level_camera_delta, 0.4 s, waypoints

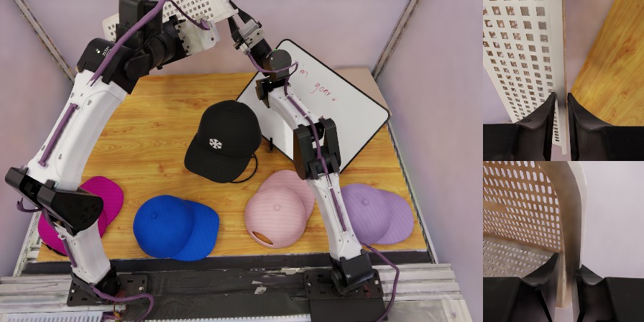R -36 468 720, -61 -66 43, 79 -51 34, 12. L -177 460 577, 21 46 86, 33 79 -51, 12. Camera 847, -1 87 49, 100 1 0

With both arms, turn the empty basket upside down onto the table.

R502497499501499500488 L500503504500500500488
